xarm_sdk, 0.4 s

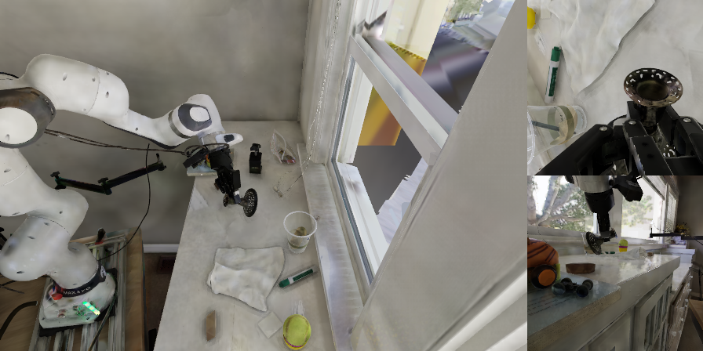R 494 18 92, 11 -71 -69, -35 63 -70, 23. Camera 375 -617 753, 24 71 -66, 95 -32 0
arm.set_servo_cartesian([493.6, 17.5, 91.8, -134.8, -10.0, -161.1])
arm.set_gripper_position(218)

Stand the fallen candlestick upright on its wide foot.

arm.set_servo_cartesian([512.3, 7.9, 105.9, -134.6, -30.2, -148.0])
arm.set_gripper_position(3)
